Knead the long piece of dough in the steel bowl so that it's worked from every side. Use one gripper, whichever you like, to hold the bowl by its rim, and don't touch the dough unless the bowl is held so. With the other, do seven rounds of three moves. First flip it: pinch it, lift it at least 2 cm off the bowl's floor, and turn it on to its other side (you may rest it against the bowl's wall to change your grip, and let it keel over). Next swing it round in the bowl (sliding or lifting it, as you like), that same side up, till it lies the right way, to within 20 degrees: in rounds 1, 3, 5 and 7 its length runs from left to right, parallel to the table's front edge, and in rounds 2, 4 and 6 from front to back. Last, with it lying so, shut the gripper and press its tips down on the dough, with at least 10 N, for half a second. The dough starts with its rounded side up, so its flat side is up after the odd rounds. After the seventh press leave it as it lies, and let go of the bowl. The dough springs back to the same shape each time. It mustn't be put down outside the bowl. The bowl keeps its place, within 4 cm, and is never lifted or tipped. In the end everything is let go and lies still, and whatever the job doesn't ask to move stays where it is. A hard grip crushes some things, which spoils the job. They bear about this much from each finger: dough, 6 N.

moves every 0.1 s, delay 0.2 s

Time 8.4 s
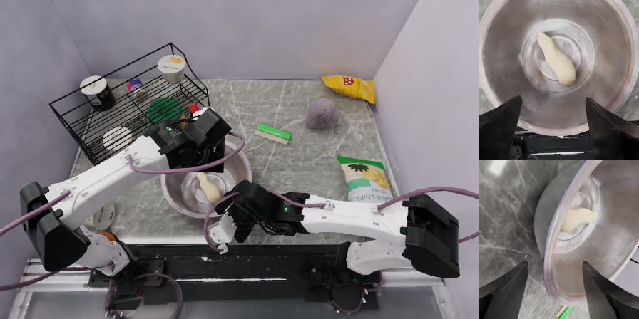C560 R493694321438575523447438559065 L474670342500584555600501499074

R501510503499501498500
R501509503499501498492
R501507503499501498492
R501505503499501499484
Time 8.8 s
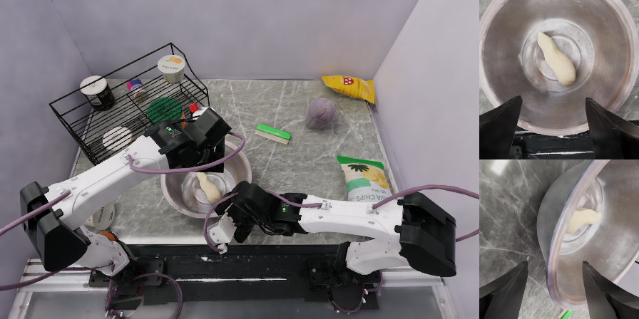C560 R493696321439576523447439559063 L474670342500584555600501499074

R501504503499501499484
R501504503499501499484
R501504502499501499484
R500503502500500499484
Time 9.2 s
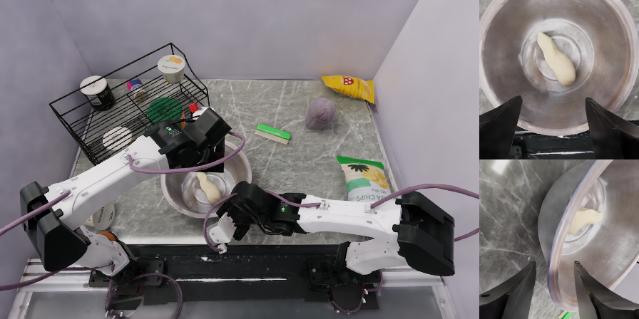C560 R494696322439576523447439559041 L474670342500584555600501499074

R500502501500500500484
R500501501500500500484
R500500500500500500485
R500500500500500500487
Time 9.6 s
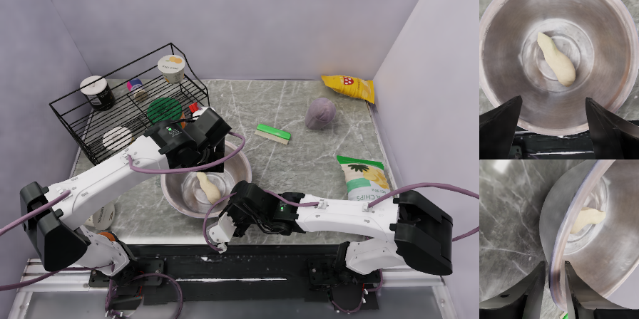C560 R494697322440576523447440560019 L474670342500584555600501499074

R501501499500500499490
R501501499500500499494
R501501499500500499494
R501501499500500499494
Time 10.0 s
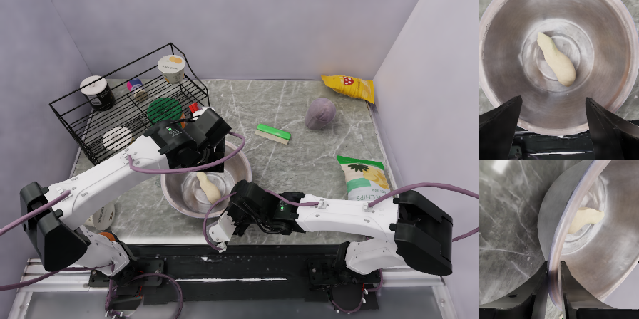C560 R493697322439576523447440560015 L474670342500584555600501499074

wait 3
L500501500500499499500
L501503500499497498500
L502508500498494497500
L502514499496490497500
L503523499494485496500
L504530499492482496500
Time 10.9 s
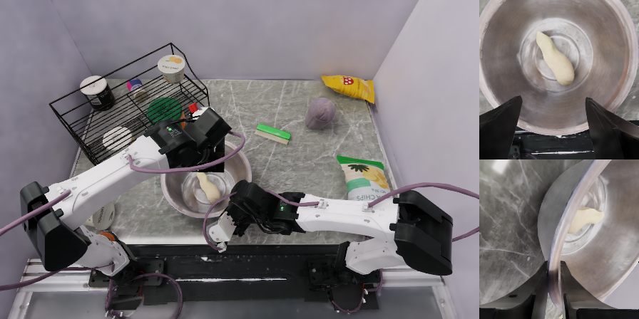C560 R493697322439576523447440560015 L475670342500584554600499502074

L503538498489478496500
L503545497487476496500
L502550496486474496500
L499549496486474496500
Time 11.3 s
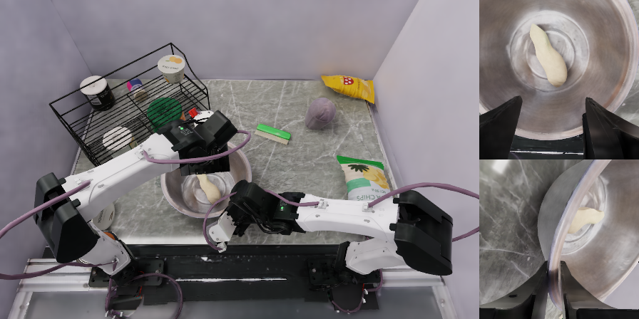C560 R493697322439576523447440560015 L478678342495588547598496518074

L496538497489479497500
L496531498491481497500
L497526499493484498500
L496527499493485499500
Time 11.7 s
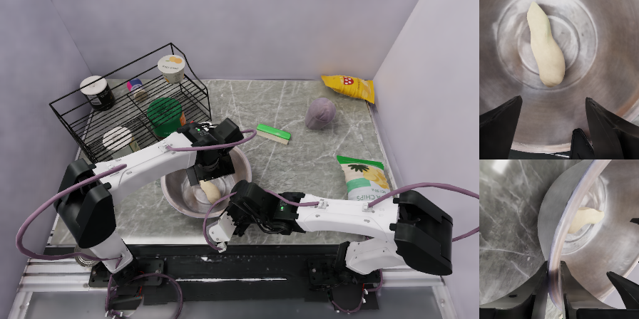C560 R493697322439576523447440560015 L479690341489593534593497537074

L495524499494488500500
L493521498495490500500
L492518498495491500500
L492518498495492500500
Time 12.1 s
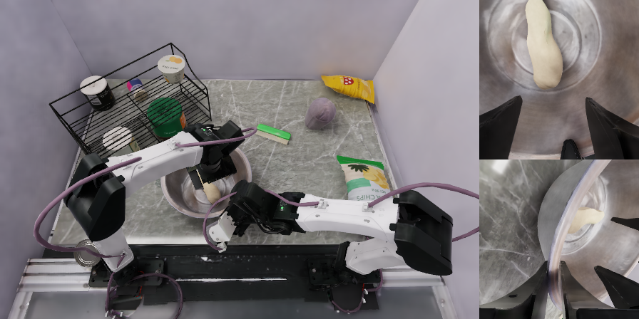C560 R493697322439576523447440560015 L480695341488595529589498546074

L492519498495492501500
L491517498496493501500
L490516497496494502500
L490516497496494502500
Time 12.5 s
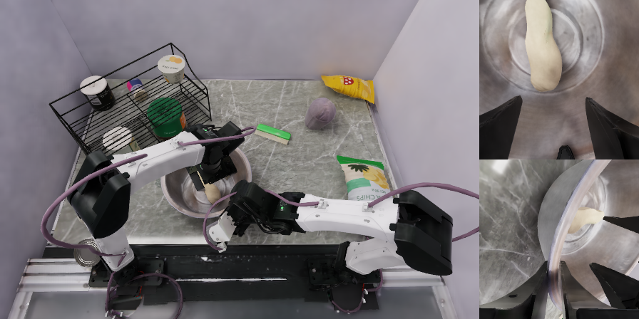C560 R493697322439576523447440560015 L480698342487596526586498550074

L490514498496495503500
L490513497496496503500
L490510497497497502500
L490508497497497502500
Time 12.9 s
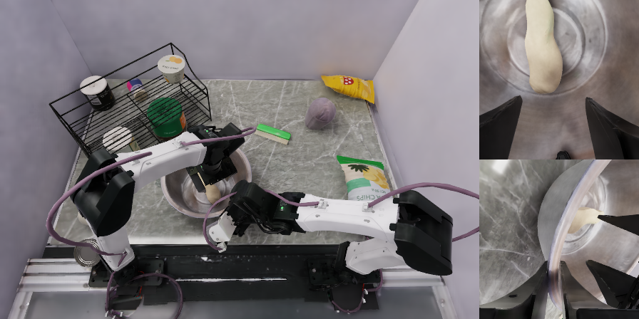C560 R493697322439576523447440560015 L480700342486596524585499552074

L490507498498497502500
L490507498498497502500
L490507498498497502500
L493505498
L497502498
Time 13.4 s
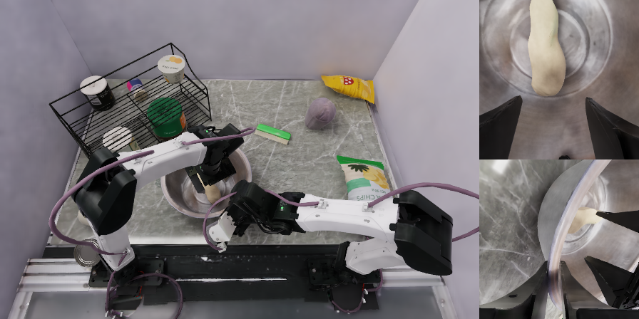C560 R493697322439576523447440560015 L479701341485596522584501554074

hold
hold
hold
L501501500
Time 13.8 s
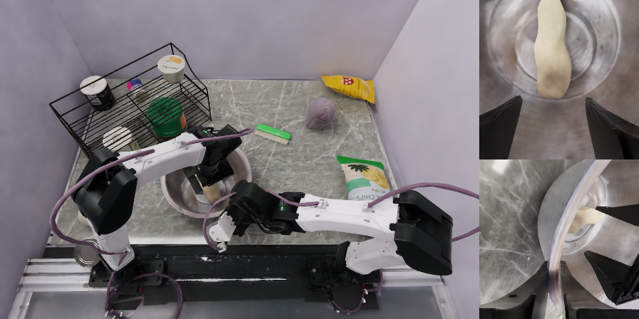C560 R493697322440576523447440560015 L478702341484596522584502555074

L502502500500501499500
L502505501
L503508502499500498500
L503512502
L503516503499500497500
L502521503
L503523503
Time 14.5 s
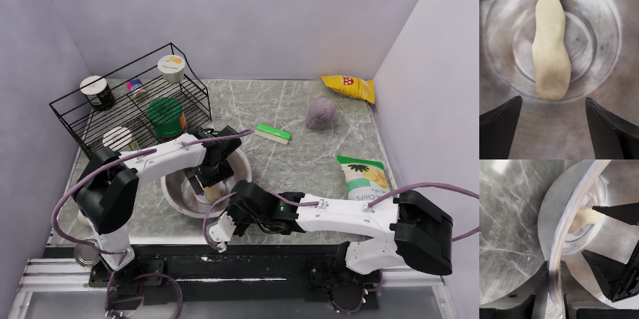C560 R494697322440576523447440560015 L478704341485597521583501555074

L503523504499501498495
L503521504500501498495
L503517504500501498495
L502515502500501499495
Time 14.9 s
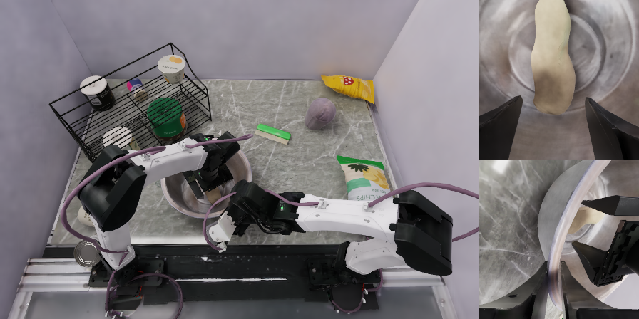C560 R494697322440576523447440560015 L478712341485597519583502556070

L502511502500501499495
L501509501500501500495
L501506501500501500495
L501503501500501500495
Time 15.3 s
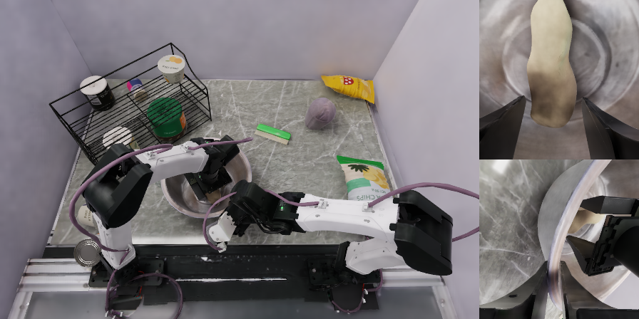C560 R494697322440576523447440560015 L477715341485597519583502556065

L501502501500501500495
L500502501500501500495
L500502501500501500495
L500502501499501500495
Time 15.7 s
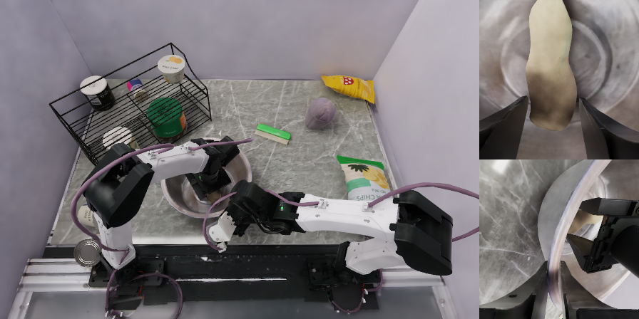C560 R494697322440576523447440560015 L478716341485597519583501556058

L500501500499501500495
L500501500499501500495
L501499501500501500495
L501499501500501500495
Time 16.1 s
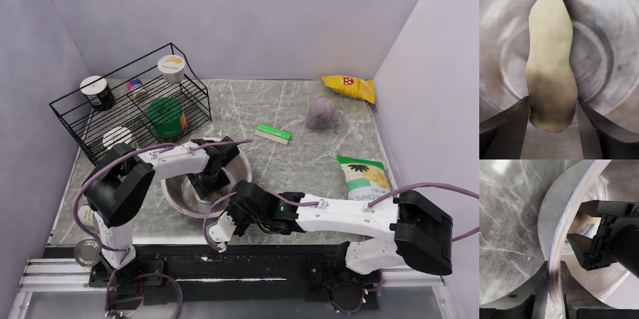C560 R494697322440576523447440560015 L478716341485597518583502556051

L500499501500501500495
L500499500500501500495
L500499500500501500495
L500499500500501500495
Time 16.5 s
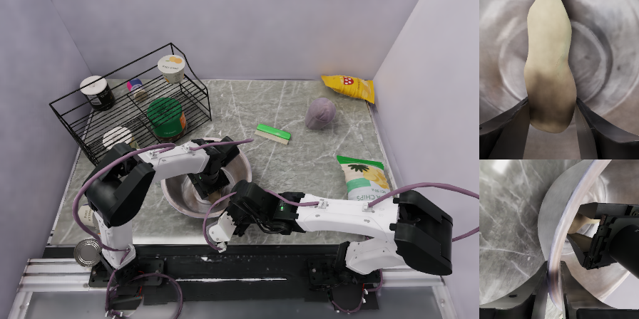C560 R494697322440576523447440560015 L478716341486597519583501556048

L499498500500501501508
L498497499
L497493499501502502500
L498489500503503503500
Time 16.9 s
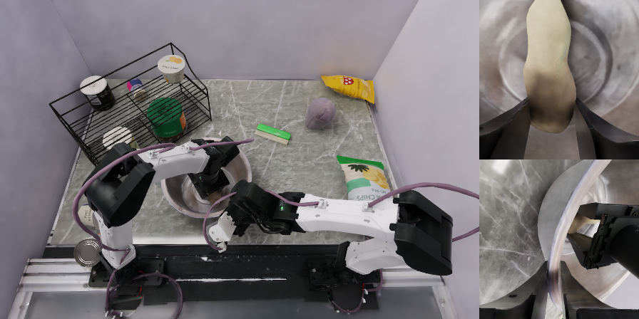C560 R494697322440576523447440560015 L478716341486597519583502555047

L498482500505505504500
L499476501507506504500
L500469503511508505500
L503463506514511504500
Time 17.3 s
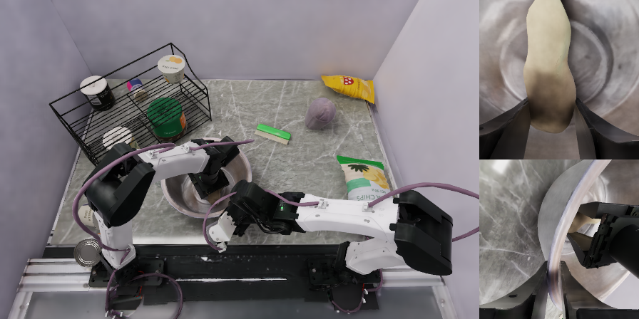C560 R494697322440576523447440560015 L477716340484597519585504553047

L507457510518514503500
L509454513521515502500
L510455515523517502500
L511456516525518501500
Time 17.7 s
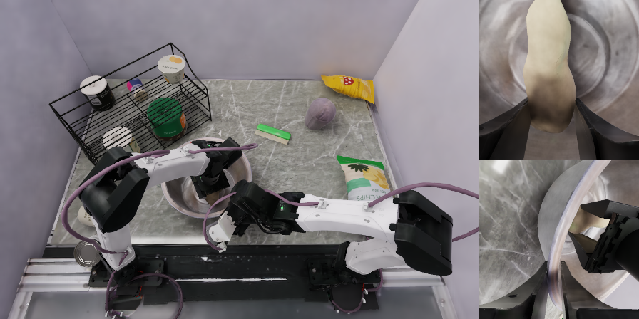C560 R494697322440576523447440560015 L477710340483594528591504542047

L512460517527520500500
L513464519528520499500
L514468520528521499500
L517468522529521497500
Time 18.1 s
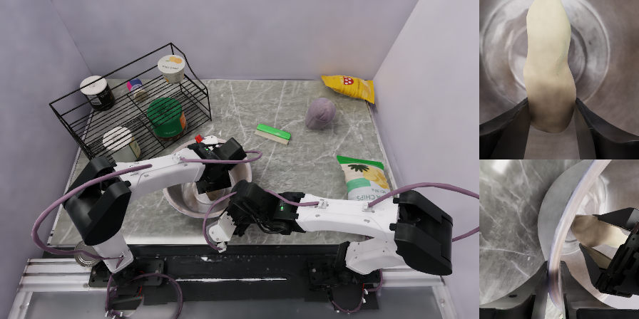C560 R494697322440576523447440560015 L479702342489588546597500524047

L519467524530521495500
L521464524531521493500
L524460526532520491500
L526457527532520489500
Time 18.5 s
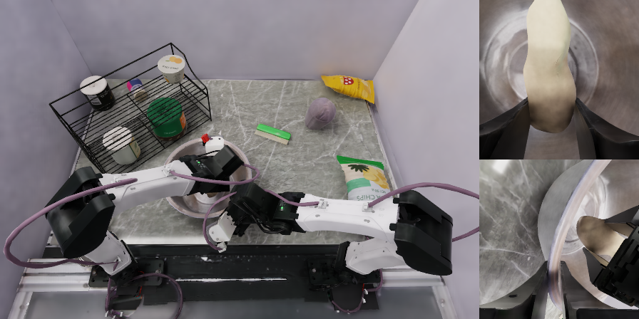C560 R494697322440576523447440560015 L480700344500579562600499501047

L525456527532520487500
L525454526532521486500
L524454525531522484500
L524454525531522482500
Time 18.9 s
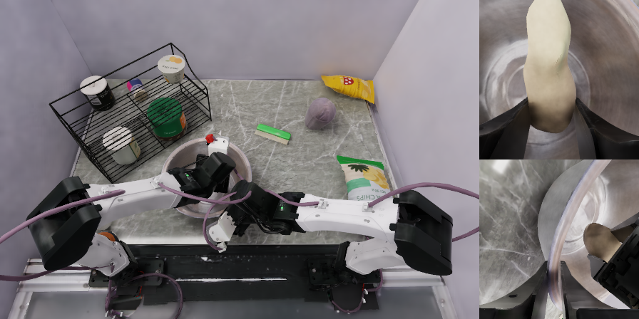C560 R494697322440576523447440560015 L483698347517565574598499479047

L521456525531523481500
L521457523531524481500
L520459521529523482500
L520459519527522483500
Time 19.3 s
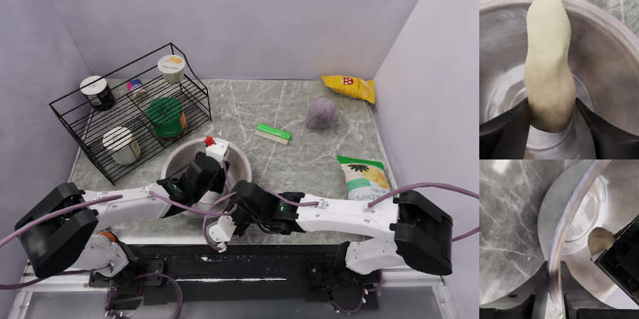C560 R494697322440576523447440560015 L483698351536552578591498460047

L519463517524519484500
L517471514520517487500
L515477511516514489500
L513479509514512490500
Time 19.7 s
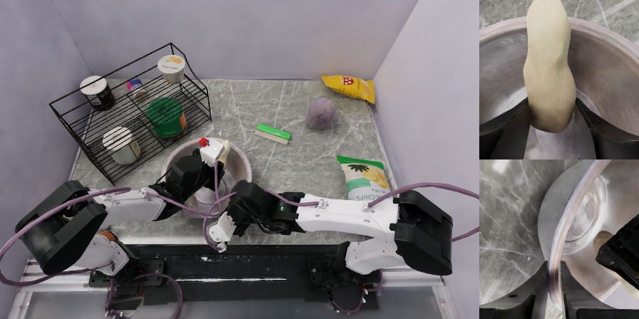C560 R494697322440576523447440560015 L483698356551539577584499446047

L511479508512508490500
L509480507510506491500
L510477506510504491500
L510475505509503491500
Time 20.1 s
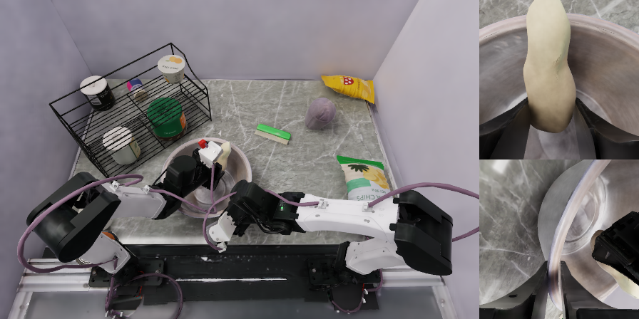C560 R494697322440576523447440560015 L483701357556537574580500439047

L510474505509502491500
L509474505509502491500
L509474505509502491500
L509474505509502491500
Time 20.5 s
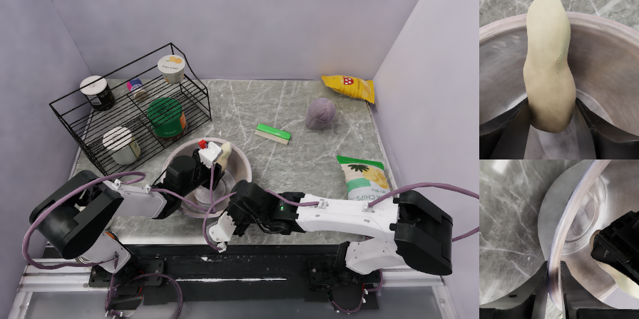C560 R494697322440576523447440560015 L483701357557537573579500439047

L508475505508502492500
L507478505507501493500
L506480505507500493500
L504482505506500494500
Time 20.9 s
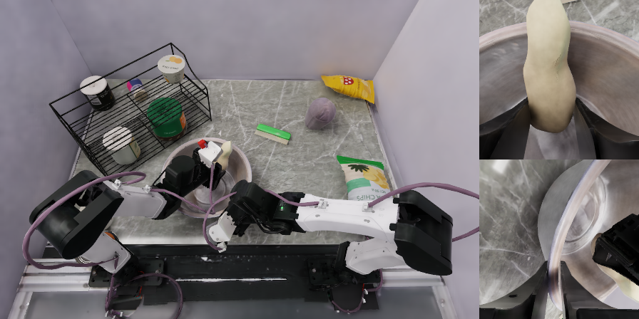C560 R494697322440576523447440560015 L484698357560532573578499437047

L504488505505500495500
L504496504503500496500
L503505505502499498500
L503514505
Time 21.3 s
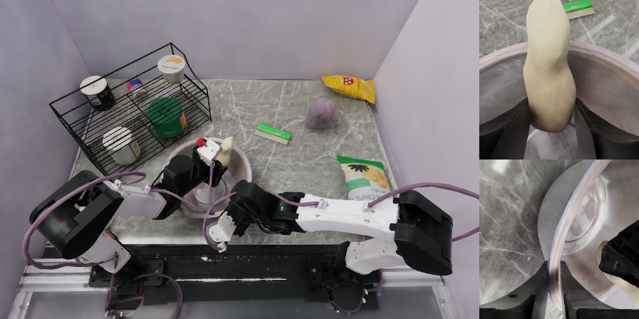C560 R494697322440576523447440560015 L486693359562524575577499437047

L503522504
L503521504
L502517503
L502513503
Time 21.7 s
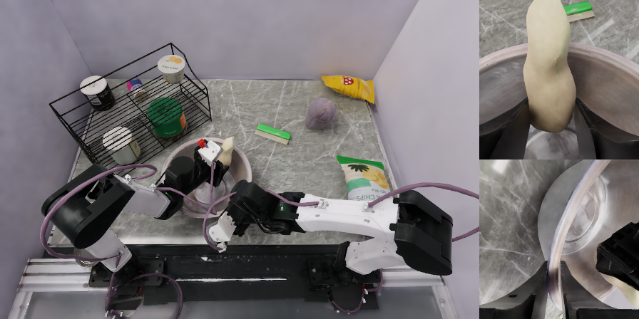C560 R494697322440576523447440560015 L487698360562524575577499437047

L501510502499499500500
L501511502
L501511501
L501513501497499501500
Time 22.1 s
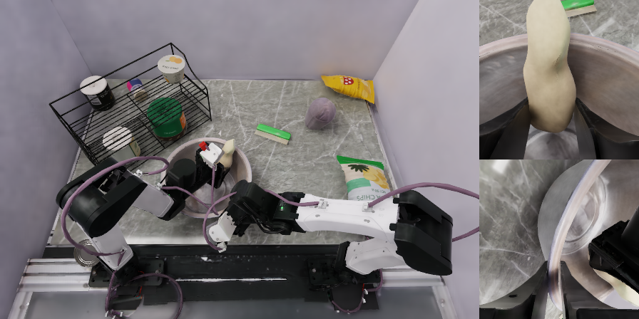C560 R494697322440576523447440560015 L487701361562523575577499437047

L501514501497499502500
L500511501497499501500
L501509501
L501505501
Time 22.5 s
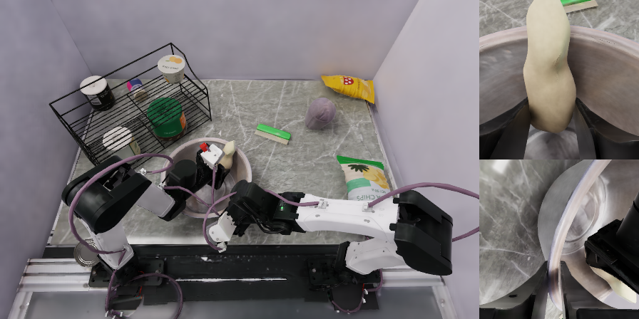C560 R494697322440576523447440560015 L487704361562525575577499437047

L501504501499499500514
L501504501498499501514
L501505501498499501511
L500509500497499502500
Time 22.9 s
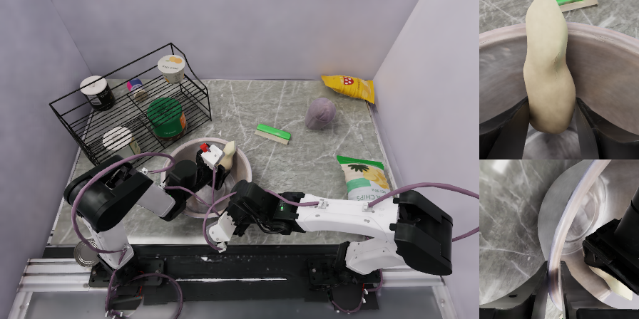C560 R494697322440576523447440560015 L488703361562523575577499437060

L500509500497499502500
L500509499497499502500
L500507499497500502500
L499506499
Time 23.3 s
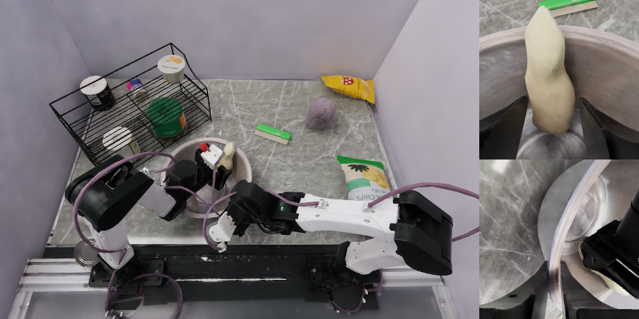C560 R494697322440576523447440560015 L488703361562524575577499437060

L498505499
L499504499
hold
hold
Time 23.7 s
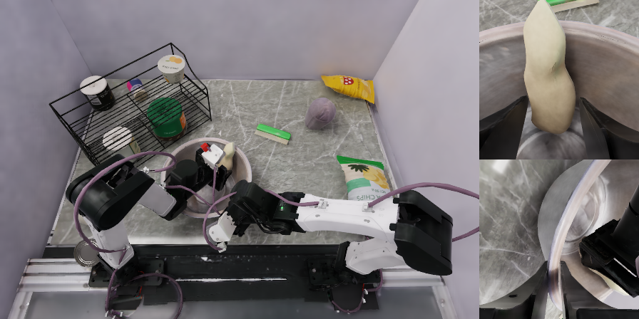C560 R494697322440576523447440560015 L488705361561526575578498437060

hold
L500498501
L500498501
L500498500
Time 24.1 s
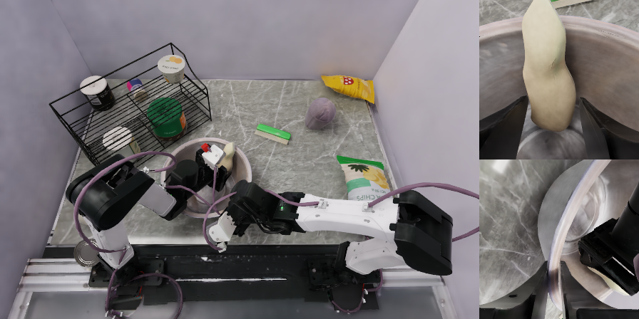C560 R494697322440576523447440560015 L488705361561527574578498437060

L501498500
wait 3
L499501499499500501500
L499504498498500502500
L498507497495500504500
L497508496493500506500
L495508495490500508500
L494506494488500510500
L493505493485500512500
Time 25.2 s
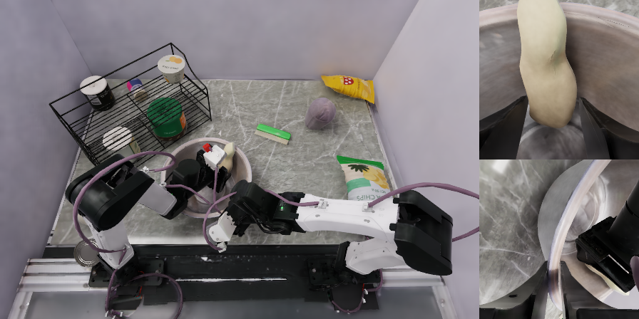C560 R494697322440576523447440560015 L487708360560535572578498437060

L493507490482500514500
L491509488479500517500
L489510485476500519500
L487510485475500521500
